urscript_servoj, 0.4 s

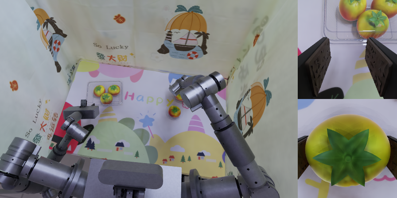R joints 33 103 -66 -82 -12 -20 -109, 521 -204 39, 21 -7 -97, -40 -91 -2, 71. L joints 89 112 -57 -136 27 103 -39, 353 306 134, 59 1 -81, 10 -99 7, 36. Camera -35 -39 1180, 40 2 -91, 9 -100 1
servoj([0.5675, 1.7962, -1.1508, -1.4255, -0.2082, -0.3412, -1.9096]) # right
rq_move(21) # right
servoj([1.5546, 1.9610, -0.9869, -2.3756, 0.4711, 1.7939, -0.6852]) # left
rq_move(136) # left

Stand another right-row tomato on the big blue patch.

servoj([0.6758, 1.7432, -1.1303, -1.4912, -0.1975, -0.3943, -1.9187]) # right
rq_move(59) # right
rq_move(137) # left
